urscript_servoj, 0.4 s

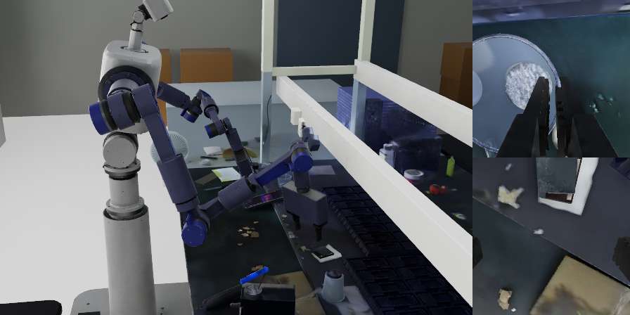R joints -60 84 100 -105 11 115 -35, 530 -358 99, 18 10 -98, 51 -86 1, 82. L joints 22 67 3 -105 -35 88 -85, 447 241 21, 34 13 -93, 1 -99 -13, 4. Camera 122 -1766 869, 12 93 -34, 99 -13 0
servoj([-1.0424, 1.4593, 1.7371, -1.8266, 0.1989, 2.0062, -0.6166]) # right
rq_move(1) # right
servoj([0.3831, 1.1648, 0.0480, -1.8244, -0.6116, 1.5406, -1.4754]) # left
rq_move(243) # left

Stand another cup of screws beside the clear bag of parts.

servoj([0.3559, 1.1812, 0.0253, -1.8473, -0.6476, 1.5866, -1.4774]) # left
rq_move(255) # left
